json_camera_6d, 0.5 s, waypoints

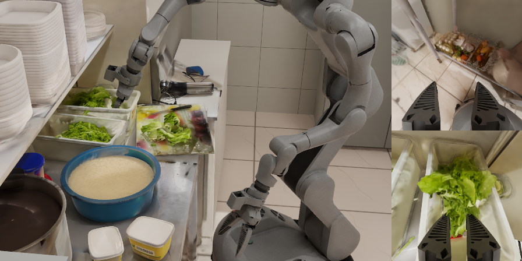R -340 -82 2140, -39 66 64, 21 -62 76, 51. L 121 407 1828, -43 86 27, -42 -46 78, 119. Base. Camera 1101, 0 -86 -52
{"right": {"position": [-0.340, -0.082, 2.140], "rotation": [-0.895, -0.435, -0.100, 0.214, -0.616, 0.758], "gripper": 0.051}, "left": {"position": [0.121, 0.407, 1.828], "rotation": [-0.797, -0.223, -0.561, -0.423, -0.455, 0.783], "gripper": 0.119}, "base": [0.000, 0.000, 0.000]}

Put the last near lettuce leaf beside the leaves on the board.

{"right": {"position": [-0.339, -0.082, 2.142], "rotation": [-0.896, -0.434, -0.097, 0.219, -0.620, 0.753], "gripper": 0.046}, "left": {"position": [0.121, 0.407, 1.828], "rotation": [-0.798, -0.223, -0.560, -0.423, -0.455, 0.783], "gripper": 0.119}, "base": [-0.001, 0.000, -0.001]}
